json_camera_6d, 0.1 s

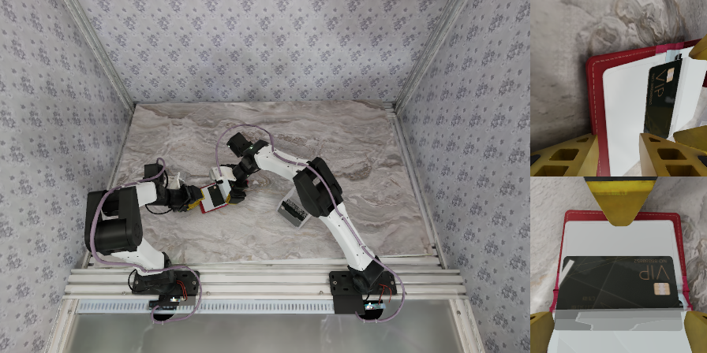R -146 49 1043, -62 59 51, -38 -80 47, 85. L -230 82 1032, 65 12 75, 65 -59 -48, 24. Camera 955, 0 -50 -87
{"right": {"position": [-0.146, 0.049, 1.043], "rotation": [-0.685, -0.097, -0.722, -0.379, -0.799, 0.467], "gripper": 0.085}, "left": {"position": [-0.230, 0.082, 1.032], "rotation": [-0.386, -0.800, 0.459, 0.653, -0.589, -0.476], "gripper": 0.024}}

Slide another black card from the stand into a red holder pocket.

{"right": {"position": [-0.151, 0.047, 1.038], "rotation": [-0.675, -0.095, -0.732, -0.388, -0.798, 0.461], "gripper": 0.082}, "left": {"position": [-0.233, 0.087, 1.037], "rotation": [-0.388, -0.796, 0.464, 0.672, -0.589, -0.449], "gripper": 0.023}}
